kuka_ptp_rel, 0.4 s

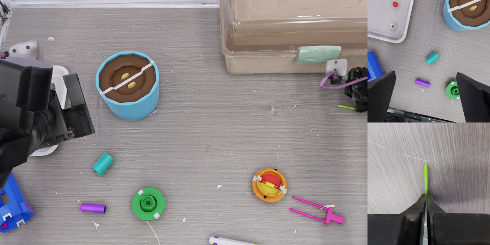R joints -12 130 102 -61 -21 -89, 437 -367 16, 10 35 -93, 97 -22 2, 3. L joints -17 69 76 -59 -19 -27, 282 261 243, 64 14 -76, 26 -97 4, 90. Camera 0 8 856, 42 4 -90, 2 -100 -4

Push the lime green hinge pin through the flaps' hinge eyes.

R: PTP_REL {A1 5.65, A2 -11.47, A3 -18.70, A4 10.44, A5 -0.18, A6 9.26}
R: GRIP(0.0)
L: PTP_REL {A1 -1.98, A2 -0.78, A3 -12.51, A4 17.44, A5 21.50, A6 13.16}
